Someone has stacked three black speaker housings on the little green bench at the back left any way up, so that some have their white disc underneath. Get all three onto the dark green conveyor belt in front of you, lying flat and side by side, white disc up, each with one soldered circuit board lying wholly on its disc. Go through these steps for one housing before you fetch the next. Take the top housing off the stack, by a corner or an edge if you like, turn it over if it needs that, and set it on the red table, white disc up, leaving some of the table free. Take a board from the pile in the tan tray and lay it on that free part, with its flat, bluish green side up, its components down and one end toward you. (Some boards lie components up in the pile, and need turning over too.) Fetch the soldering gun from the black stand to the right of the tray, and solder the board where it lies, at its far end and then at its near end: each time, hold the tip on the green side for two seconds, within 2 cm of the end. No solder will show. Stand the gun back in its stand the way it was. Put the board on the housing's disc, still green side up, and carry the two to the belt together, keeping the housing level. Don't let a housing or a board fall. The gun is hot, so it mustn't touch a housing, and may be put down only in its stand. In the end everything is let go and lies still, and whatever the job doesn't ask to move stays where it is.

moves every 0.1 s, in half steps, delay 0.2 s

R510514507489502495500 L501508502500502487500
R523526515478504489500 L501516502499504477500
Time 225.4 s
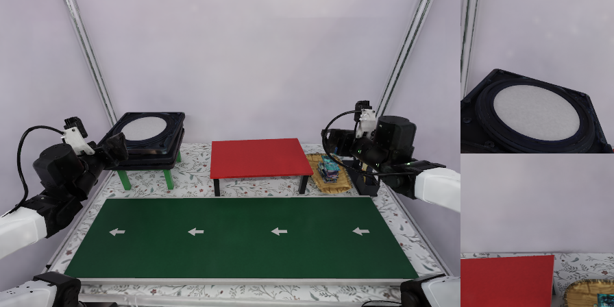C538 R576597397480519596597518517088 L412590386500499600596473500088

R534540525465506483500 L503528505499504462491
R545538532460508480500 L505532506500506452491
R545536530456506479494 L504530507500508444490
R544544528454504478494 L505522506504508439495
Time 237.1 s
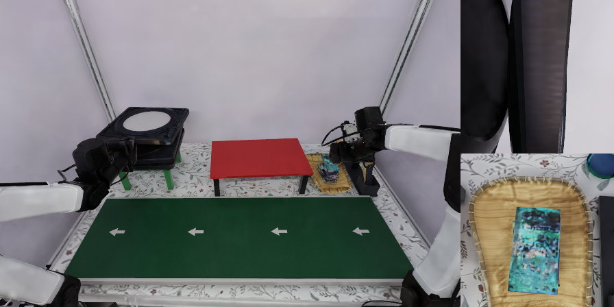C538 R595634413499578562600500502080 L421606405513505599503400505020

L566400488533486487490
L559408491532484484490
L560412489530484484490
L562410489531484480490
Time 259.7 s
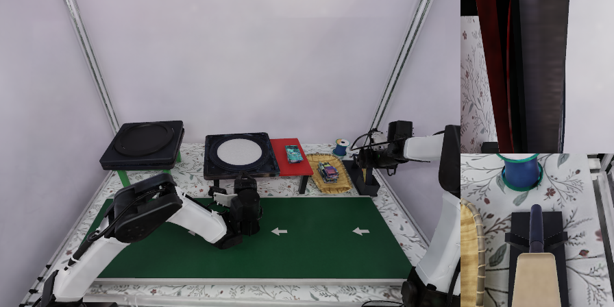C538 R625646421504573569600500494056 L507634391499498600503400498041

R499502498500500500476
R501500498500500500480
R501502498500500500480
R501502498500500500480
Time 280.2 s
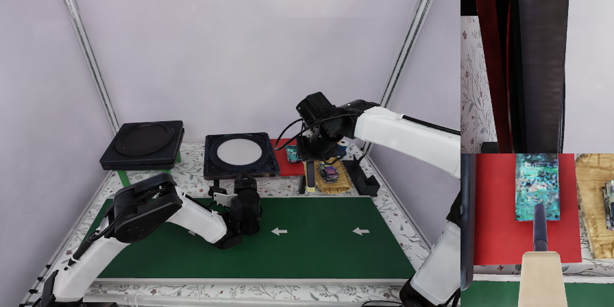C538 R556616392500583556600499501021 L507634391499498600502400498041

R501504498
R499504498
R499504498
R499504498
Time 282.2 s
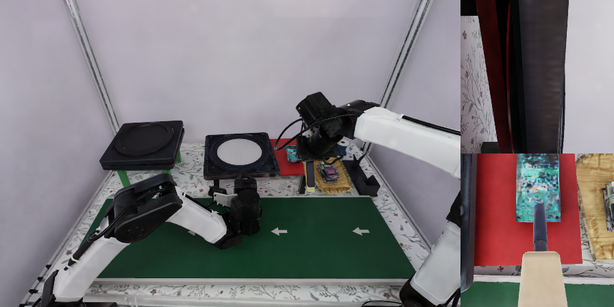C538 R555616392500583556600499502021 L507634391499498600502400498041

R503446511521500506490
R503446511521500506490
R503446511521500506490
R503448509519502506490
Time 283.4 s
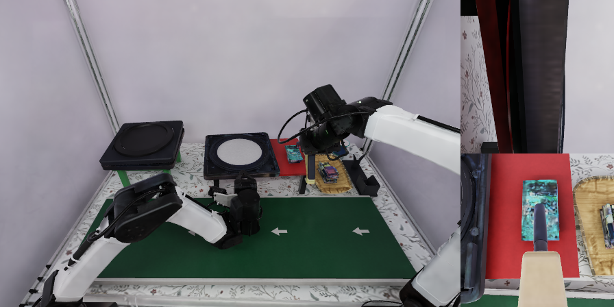C538 R556608393497577564600502502021 L507634391499498600502400498041

R498504501
R498504501
R498504501
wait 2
R500496500
R500496500
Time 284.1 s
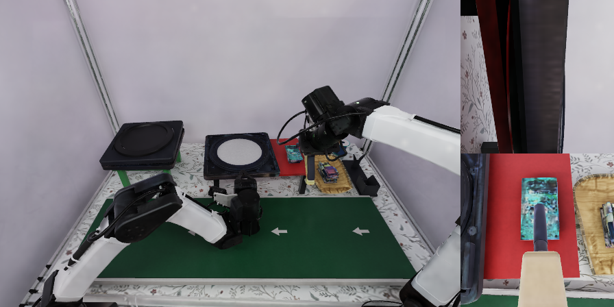C538 R556610394497577563600502502021 L507634391499498600502400498041

R500496500
hold
hold
hold
hold
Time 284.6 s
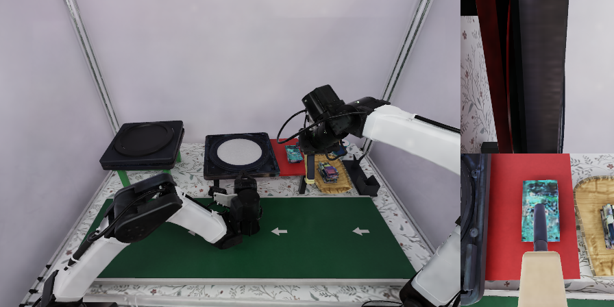C538 R555609394497577564600502502021 L507634391499498600502400498041

hold
R515494506
R530484517
R554480529
R566482537500498500490
R572498532498496499490
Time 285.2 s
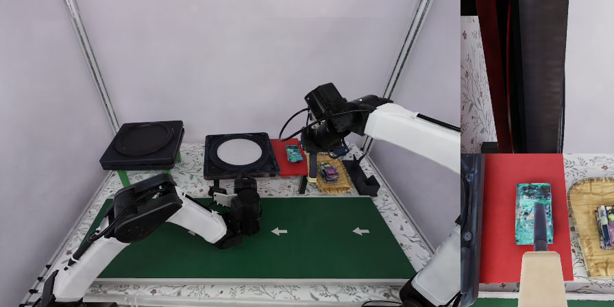C538 R559607395499577564600501500021 L507634391499498600502400498041

R571508529498494499490
R558510524500492500490
R555512525501490502490
R556514529503490503490
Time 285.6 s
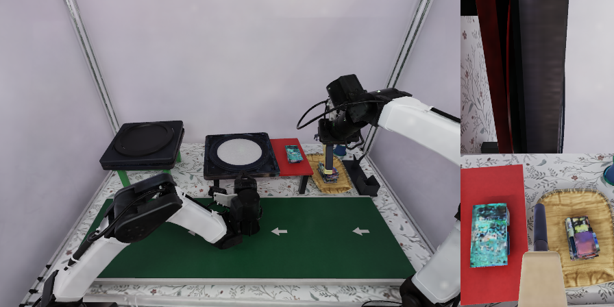C538 R573606401503577564600500495021 L507634391499498600502400498041

R552516528503490503490
R556518529503490503490
R557520532503490503490
R550522529503488503490
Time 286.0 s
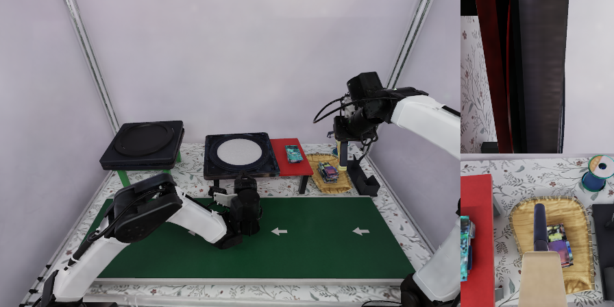C538 R585606405505577564600499494021 L507634391499498600502400498041

R555526533503490503490
R556526536503490503490
R548522533503488503490
R556520537505490504490
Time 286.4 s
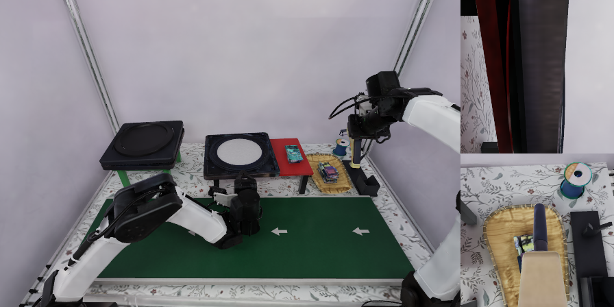C538 R598607409506576565600499492021 L507634391499498600502400498041

R557512540507490504490
R551502540510490503490
R555494546511490503490
R557488548514488502490
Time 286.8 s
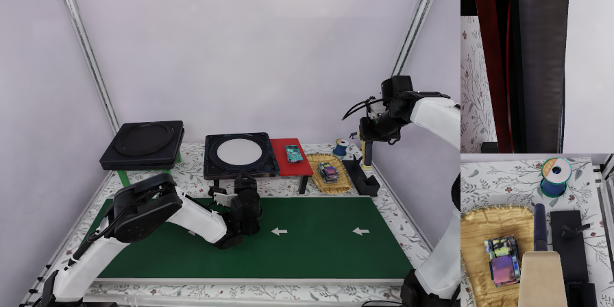C538 R610612412507578562600498491021 L507634391499498600502400498041

R547486545514488502490
R544504540514488502490
R533516535511488503490
R518516530511488503490
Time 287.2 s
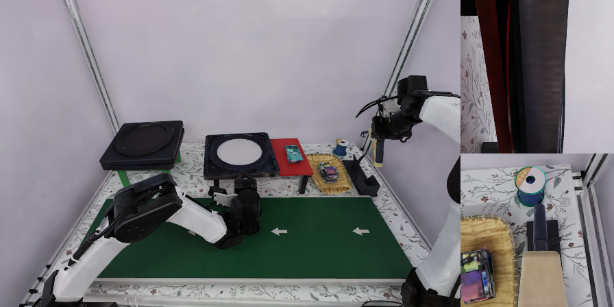C538 R621613416508577563599498489021 L507634391499498600502400498041

R505524526511488503490
R492528521511488503490
R485534516509488505490
R484532512507490506490
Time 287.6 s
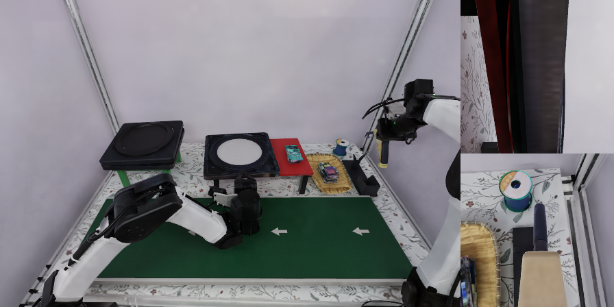C538 R627616419509576564599497490021 L507634391499498600502400498041

R486526511507490504490
R486524512509492505490
R487528509507492506490
R485528508507492506490
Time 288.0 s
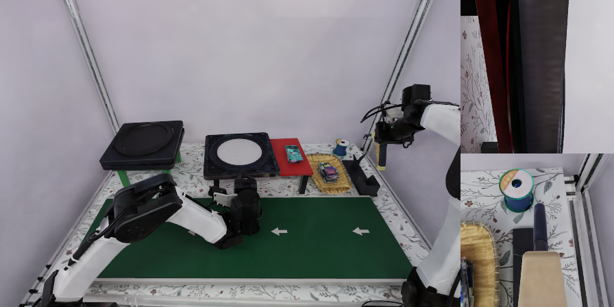C538 R627620420508576565600497491021 L507634391499498600502400498041

R485524508507492506490
R485526508507492506490
R486520506505492506490
R485516508505492506490
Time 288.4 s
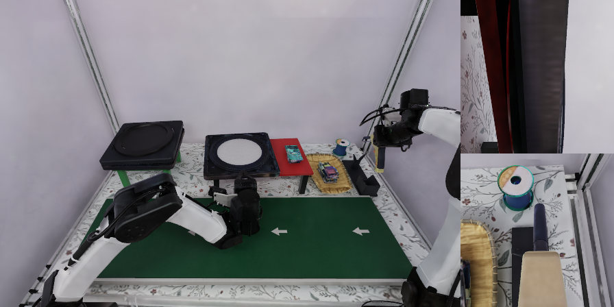C538 R627623420508575565600497491021 L507634391499498600502400498041

R485512508505492506490
R486512506505492506490
R486512506505492506490
R486512506505492506490
R486510504505492506490
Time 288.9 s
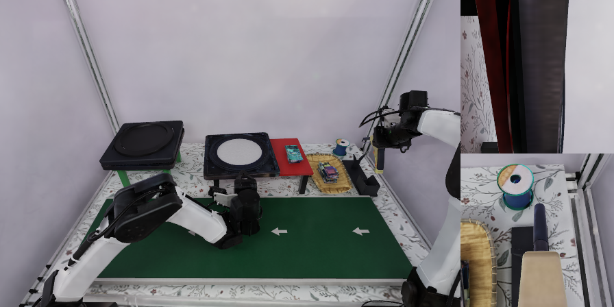C538 R627624420508575566600497491021 L507634391499498600502400498041

R491506503503494503490
R495502503
hold
hold
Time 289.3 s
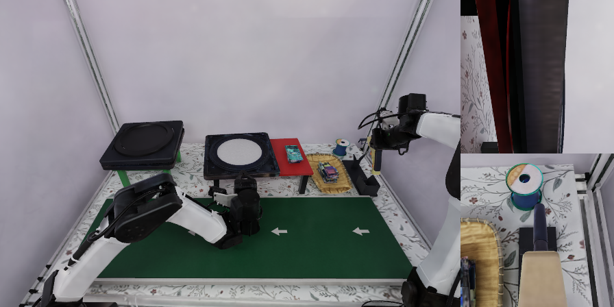C538 R625625420504574567600500494021 L507634391499498600502400498041

hold
hold
hold
R502516499
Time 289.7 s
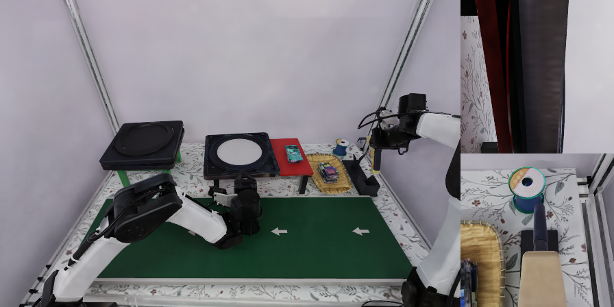C538 R625625421504574568600500495021 L507634391499498600502400498041

R502530499
R502542499
R504546501
R505544506
R504542507
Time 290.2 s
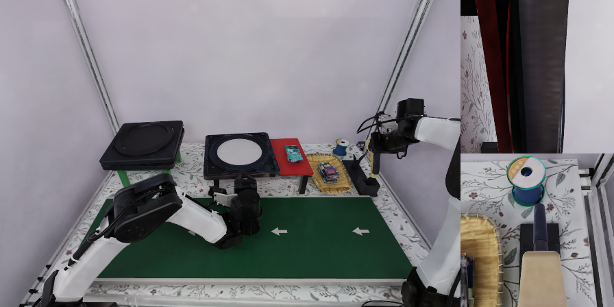C538 R625630420503575566600500495021 L507634391499498600502400498041

R503538509
R503536509
R503534511
R503528509
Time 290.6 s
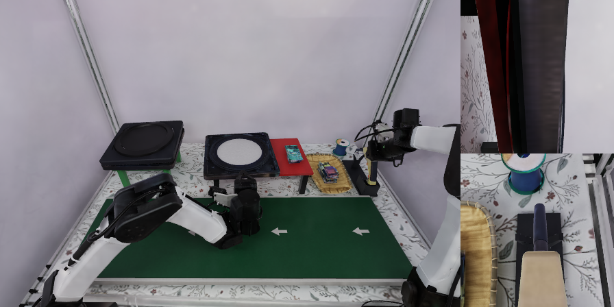C538 R625638419503575566600500494021 L507634391499498600502400498041

R503524509
R502512509
R502512507
R501514504
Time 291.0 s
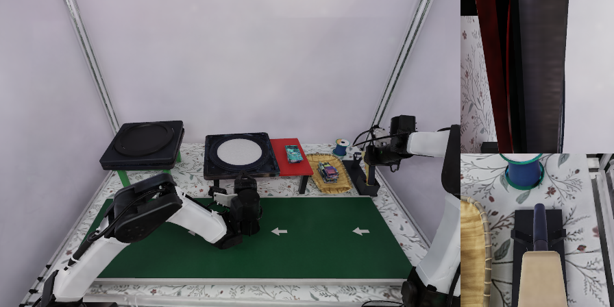C538 R625642420504575567600500495021 L507634391499498600502400498041

R501518504
R501522502
R501520502
R501514502
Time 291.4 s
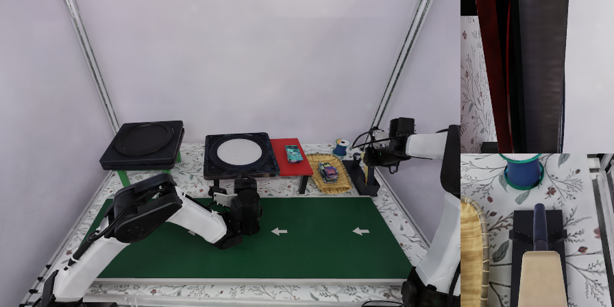C538 R625644420504574567600500495021 L507634391499498600502400498041

R500510500
R500508500
R501506498
R501506498
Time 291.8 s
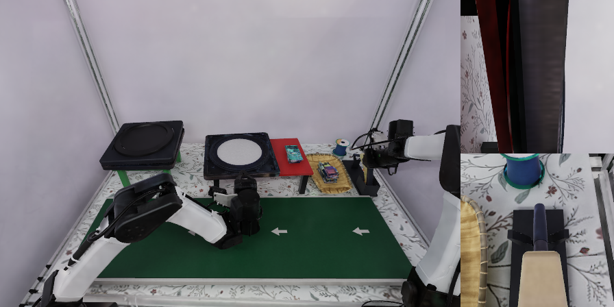C538 R625646421503573568600500495021 L507634391499498600502400498041

R501506498
R501506498
R501504498
R501504498
R501504498
R501504498
R501504498
R501504498
R501504498498502499538
R501504498498500499538
R501504498498500501534
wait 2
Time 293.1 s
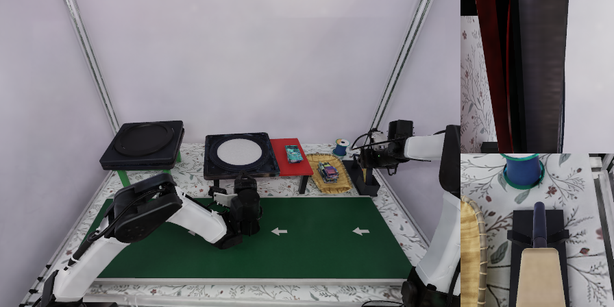C538 R625646421504573568600500495057 L507634391499498600502400498041

hold
hold
R499482489
R499464481
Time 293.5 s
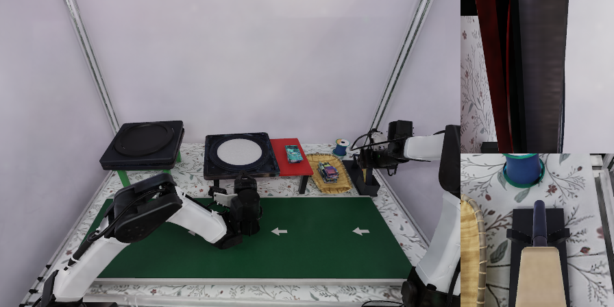C538 R625646421503574568600500495058 L507634391499498600502400498041

R498440470
R499414462
R499390460507500498500
R500382458509500498500
R492388458507500498500
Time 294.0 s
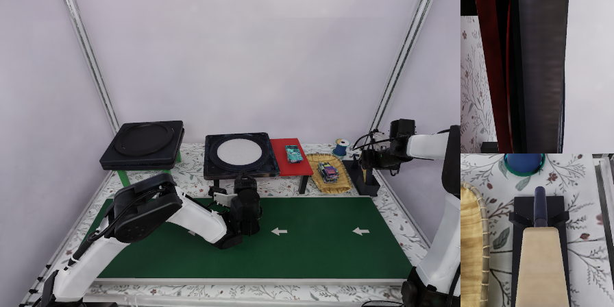C538 R625643417503576565600501494058 L507634391499498600502400498041

R483396457
R453414467
R430430475502496499500
R429450485
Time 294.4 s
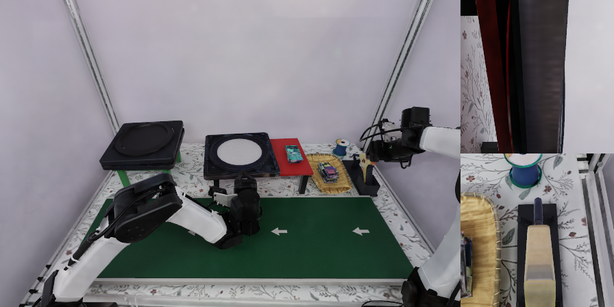C538 R624630411504574567600500493058 L507634391499498600502400498041

R417462490503498503508
R419468492503502503508
R427468493506504502505
R421468491506504502500
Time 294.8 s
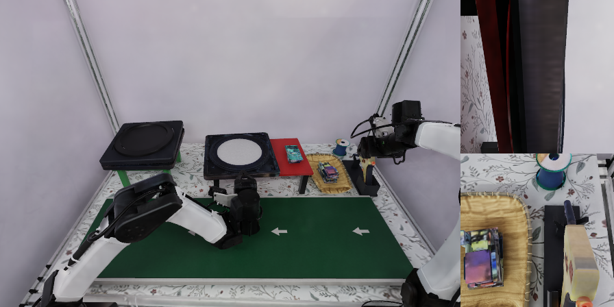C538 R613626410502574567600499498063 L507634391499498600502400498041

R422470489506504502500
R433474488506506502500
R424476488503504503508
R424476488503506503508
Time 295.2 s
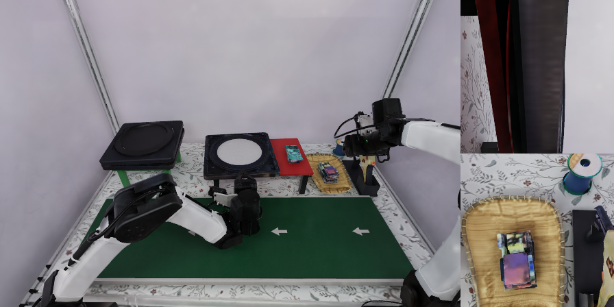C538 R600624411500574568600499501066 L507634391499498600502400498041

R432476490503506503505
R427472493506506502500
R426468497508506502500
R435468499508508502500
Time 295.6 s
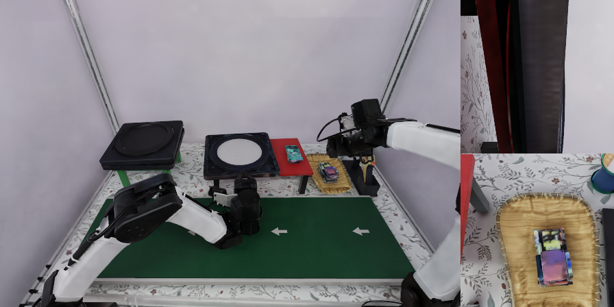C538 R588624409499574567600499503073 L507634391499498600502400498041

R428472504508508502506
R427484505506508502506
R448492505504508501500
R447498503501508502500
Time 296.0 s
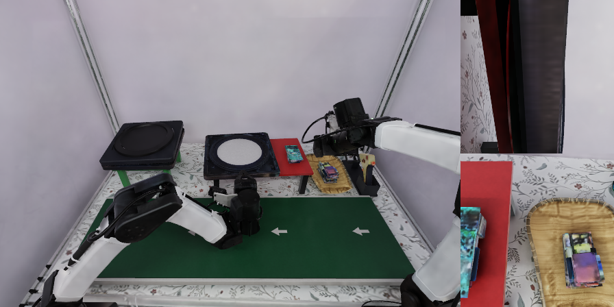C538 R576621409498572569600499504077 L507634391499498600502400498041

R455496505503510503500
R462490508504510501500
R457494504504506501500
R465494504504506501500
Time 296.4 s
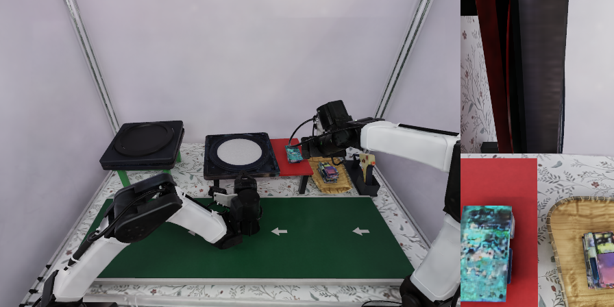C538 R567624409499573568600499503079 L507634391499498600502400498041

R469494505506508502500
R473492507506506502500
R475490507505506504500
R478486510507506504500
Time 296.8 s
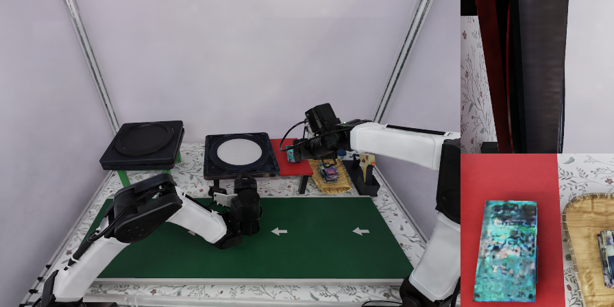C538 R562626409499574568600498503079 L507634391499498600502400498041

R478482510507506504500
R476484510508506502500
R476484510510506503500
R478484510508506502500
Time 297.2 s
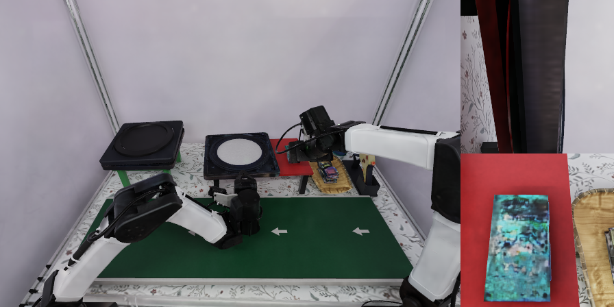C538 R559627409499574567600498503079 L507634391499498600502400498041

R484482510509506505500
R490478512509506505500
R493476510509506505500
R493476510509504505500
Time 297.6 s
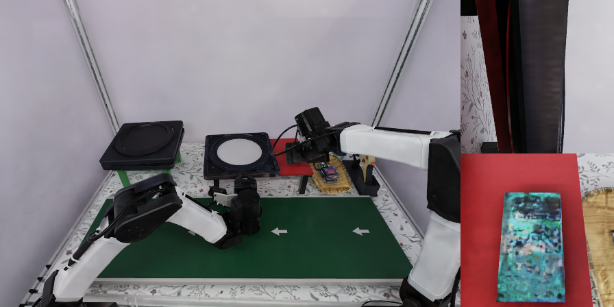C538 R557629409500574567600498503079 L507634391499498600502400498041

R493476510510504503500
R493476510508504502500
R493478508508504502500
R494482507505502504500
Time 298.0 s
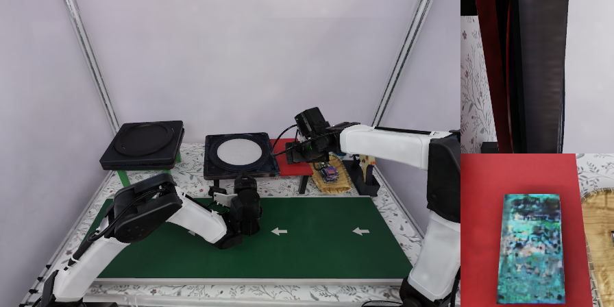C538 R557628409500574568600498502079 L507634391499498600502400498041

R499494502
hold
hold
R501506511
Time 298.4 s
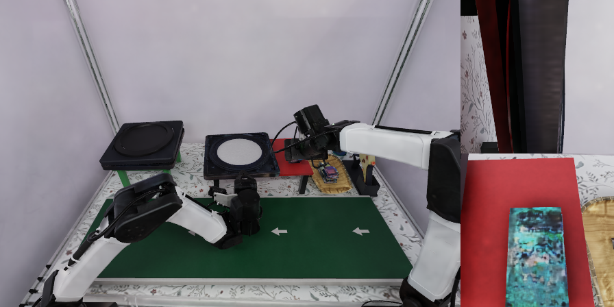C538 R556626410500572570600499501079 L507634391499498600502400498041

R498514522
R497522532
R497530537
R500532534
R502528530
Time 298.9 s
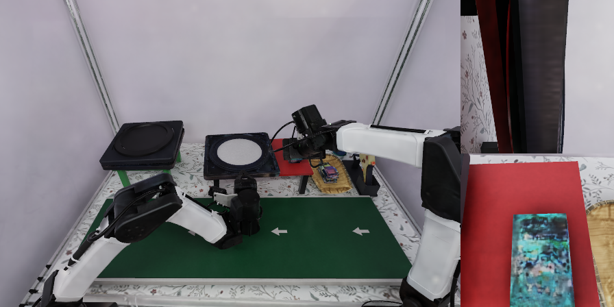C538 R554628413500572570600499501079 L507634391499498600502400498041

R503516524
R504514520
R503514518
R503516518
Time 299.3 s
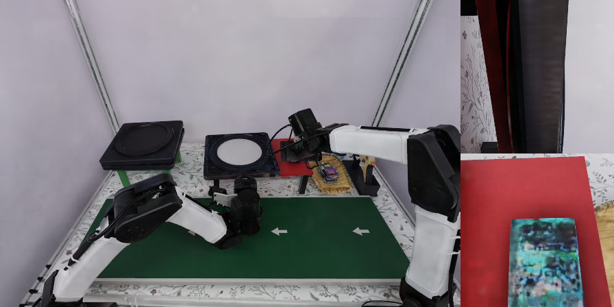C538 R554632416501572570600499500079 L507634391499498600502400498041

R503520518
R503522518498494499500
R503520518500494500500
R502516515500494500500
